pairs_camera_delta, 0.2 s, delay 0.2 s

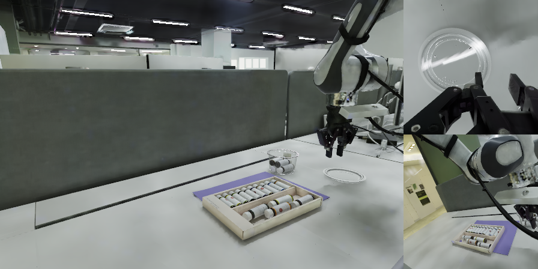R 454 64 806, 5 96 28, -98 10 -17, 33. Camera 354, -2 -97 -22

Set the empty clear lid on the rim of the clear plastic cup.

position x=+0 y=+25 z=+17 rotation rx=-3.3 ry=-3.9 rz=+0.3 grip=-1
